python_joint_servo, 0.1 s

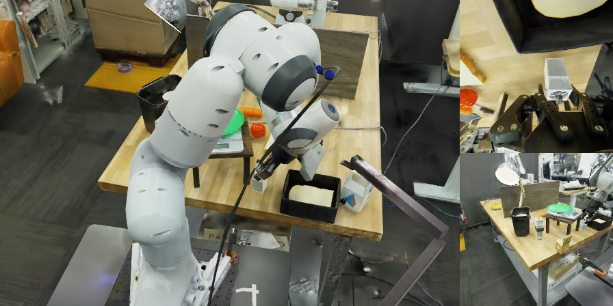R joints -74 28 39 -137 21 145 -131, 423 -169 71, 13 49 -86, -96 26 0, 48. Camera -565 -254 1017, 74 14 -66, 19 -98 0
arm.servo_j([-1.285, 0.485, 0.680, -2.386, 0.369, 2.536, -2.288])
arm.gripper.move(0.048)

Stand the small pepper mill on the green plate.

arm.servo_j([-1.289, 0.477, 0.684, -2.403, 0.373, 2.551, -2.293])
arm.gripper.move(0.019)
